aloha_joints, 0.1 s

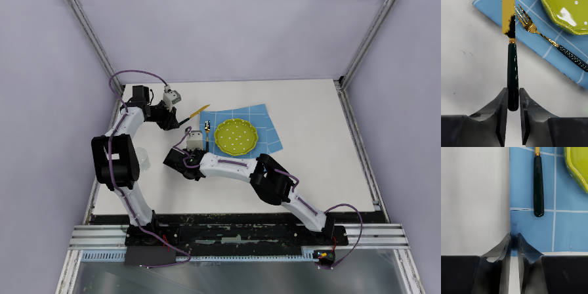R joints 67 138 115 -44 45 58, 294 147 51, 75 -2 -66, 0 -100 2, 9. L joints 4 109 83 -36 42 43, 438 238 117, 40 -66 -64, -79 -60 12, 14. Camera -162 26 955, 50 3 -87, 0 -100 -3
[0.072, 1.900, 1.445, -0.620, 0.742, 0.748, 0.16, 1.171, 2.405, 1.999, -0.771, 0.784, 1.005, 0.10]

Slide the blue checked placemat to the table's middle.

[0.072, 1.900, 1.444, -0.620, 0.742, 0.748, 0.00, 1.221, 2.487, 2.080, -0.839, 0.762, 1.076, 0.00]
